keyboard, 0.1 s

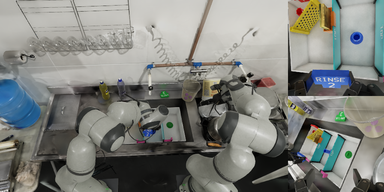R 406 1045 639, -61 78 16, 75 49 45, 80. L 29 1213 518, -24 97 7, 97 24 4, 72. Camera 1250, 0 83 56, 100 0 0

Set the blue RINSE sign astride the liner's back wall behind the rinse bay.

L> d5 f3 w12 i4 j1 x40
